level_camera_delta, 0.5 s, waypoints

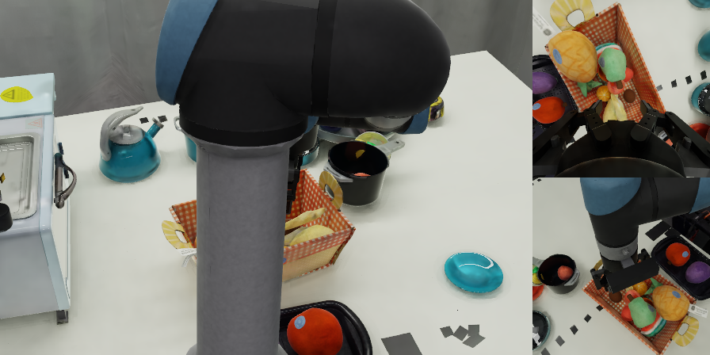R 32 786 976, -10 100 -2, 4 2 100, 75. Camera 915, 0 61 79, 100 0 0

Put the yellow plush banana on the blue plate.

R542509480501506489501
